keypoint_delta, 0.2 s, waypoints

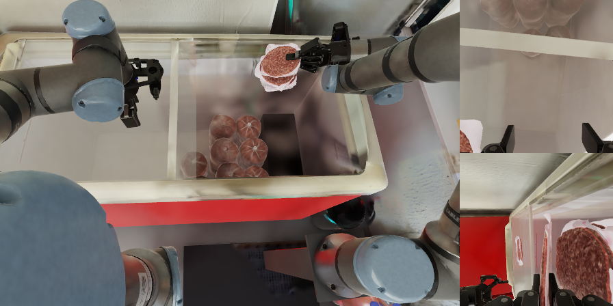R 237 661 574, -96 28 8, 28 96 -3, 11. L -209 660 362, 0 100 -1, 17 -1 -99, 70. Camera 722, 7 93 36, 100 -7 0

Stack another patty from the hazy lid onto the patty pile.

R497511500502512500505511500 L500500500499500504501500496
